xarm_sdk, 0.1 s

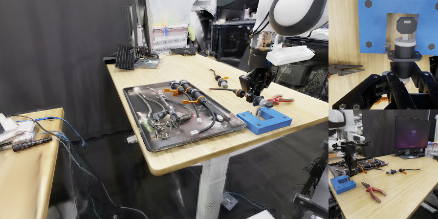R 434 -73 69, 1 -2 -100, 33 94 -2, 27. Camera 206 534 346, 66 -58 -48, -67 -74 -3
arm.set_servo_cartesian([433.9, -72.7, 68.8, -179.0, 1.0, 160.5])
arm.set_gripper_position(261)

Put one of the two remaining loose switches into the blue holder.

arm.set_servo_cartesian([437.9, -74.3, 68.7, -179.2, 1.2, 160.3])
arm.set_gripper_position(0)
